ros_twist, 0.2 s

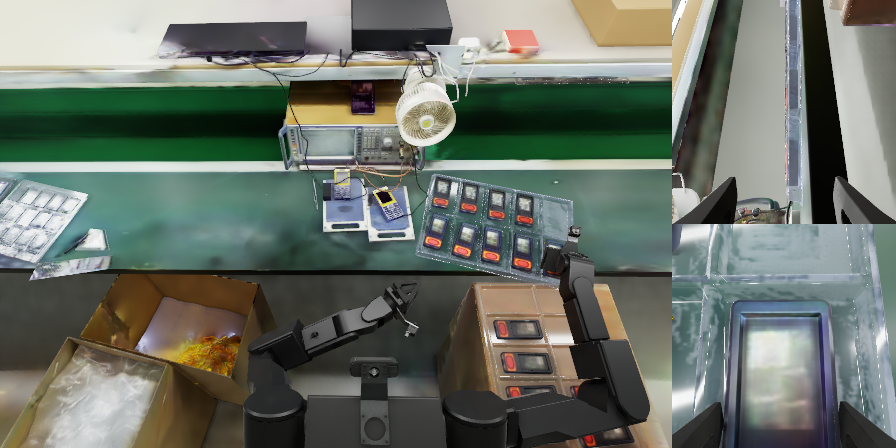R 492 -564 777, 61 -16 -77, -26 -96 0, 58. L 392 -142 779, 57 -82 0, 0 -1 -100, 49. Camera -123 48 1860, 56 3 -83, 2 -100 -3

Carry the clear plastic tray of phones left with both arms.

right_twist: {linear: {x: 0.004, y: -0.002, z: 0.040}, angular: {x: 0.00, y: 0.00, z: 0.00}}
right_gripper: {position: 0.069}
left_twist: {linear: {x: 0.000, y: 0.000, z: 0.000}, angular: {x: 0.00, y: 0.00, z: 0.00}}
left_gripper: {position: 0.050}
